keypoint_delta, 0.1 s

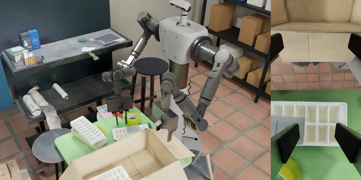R -88 1250 1441, 11 90 -43, -97 1 -24, 52. L 155 1090 1168, 1 100 0, -53 0 85, 94. Camera 1341, 0 56 83, 100 0 0

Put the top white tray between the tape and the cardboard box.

R497456499539500512461500490 L500500500500500500500500500
